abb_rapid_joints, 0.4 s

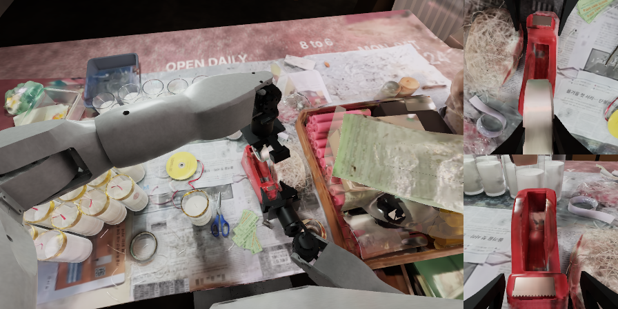R joints 23 -31 31 109 -19 4 -27, 409 -126 86, 95 16 -25, 16 -99 0, 67. L joints 68 23 -88 -95 -16 -2 82, 488 -91 227, -7 -8 -99, -27 96 -6, 20. Torso joints -184. Base. Head -10 62. Camera 172 48 802, 47 -8 -88, -16 -99 0
T_ROB_R: MoveAbsJ [23.4,-30.9,31.3,109.2,-19.0,4.0,-27.3], vmax, fine, tool0;
T_ROB_R: g_MoveTo 66.6;
T_ROB_L: MoveAbsJ [67.9,22.9,-88.3,-95.1,-16.3,-2.1,81.6], vmax, fine, tool0;
T_ROB_L: g_MoveTo 20.0;
Set_torso [-184.0];
Set_base [0.0,0.0,0.0];
Set_head [-10.0,61.9];

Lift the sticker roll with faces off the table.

T_ROB_R: MoveAbsJ [25.1,-31.5,31.2,110.7,-18.7,4.7,-26.7], vmax, fine, tool0;
T_ROB_R: g_MoveTo 71.8;
T_ROB_L: MoveAbsJ [65.3,32.9,-86.9,-101.9,-21.4,8.3,73.4], vmax, fine, tool0;
T_ROB_L: g_MoveTo 0.0;
